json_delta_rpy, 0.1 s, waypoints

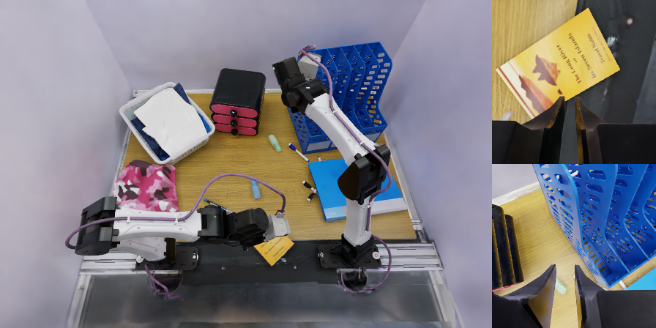R 480 -143 273, 77 -33 -54, -39 -92 0, 20. L 43 -3 111, 12 -63 -77, -99 -17 -2, 12. Camera -170 42 962, 49 0 -87, -1 -100 0

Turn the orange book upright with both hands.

{"right": {"position": {"x": 0.0, "y": 0.1, "z": -0.2}, "rotation": {"roll": -0.2, "pitch": 0.0, "yaw": -0.1}}, "left": {"position": {"x": -19.2, "y": 1.8, "z": -23.4}, "rotation": {"roll": 1.7, "pitch": 0.9, "yaw": -4.1}, "grip": 0.13}}
